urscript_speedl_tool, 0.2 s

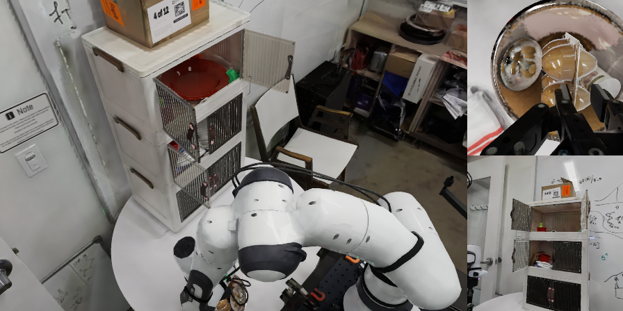R -75 1226 520, 20 98 5, -95 20 -25, 27. Camera 1357, 0 72 69, 100 0 0

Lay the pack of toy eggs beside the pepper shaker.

speedl(in_tool([-0.009, 0.000, 0.049, -0.07, -0.03, 0.09]), a=5)
rq_move(175)
